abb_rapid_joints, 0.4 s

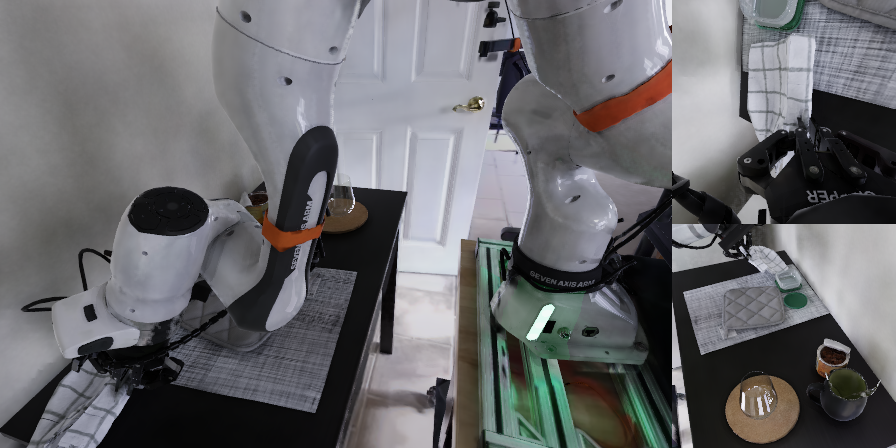R joints 45 37 -20 -121 -35 186 -36, 584 321 58, 46 12 -88, -86 -20 -48, 10. Camera 170 510 521, 29 -79 -54, -95 -31 -5
MoveAbsJ [44.9,37.3,-20.1,-120.9,-35.1,185.8,-36.3], vmax, fine, tool0;
g_MoveTo 10.1;

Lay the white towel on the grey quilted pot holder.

MoveAbsJ [44.1,33.5,-19.4,-123.3,-35.7,183.6,-37.0], vmax, fine, tool0;
g_MoveTo 0.0;
